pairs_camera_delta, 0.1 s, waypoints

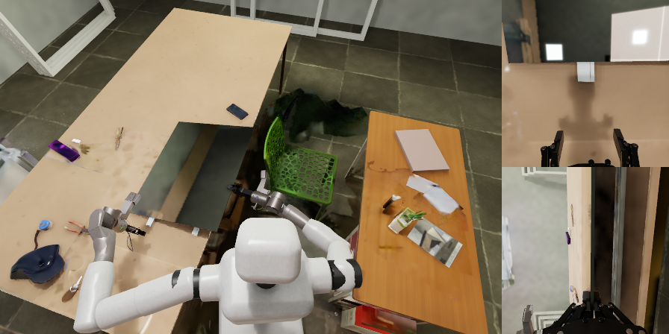R -107 105 1346, -87 -24 43, 23 58 78, 5. L -528 298 1232, 5 40 92, 96 22 -15, 69. Camera 1288, -1 -54 -84

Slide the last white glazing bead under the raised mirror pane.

R: position x=+4 y=+15 z=+18 rotation rx=+0.2 ry=-1.9 rz=+1.1 grip=-5 | L: position x=+0 y=+0 z=+0 rotation rx=+0.0 ry=+0.0 rz=+0.0 grip=+1
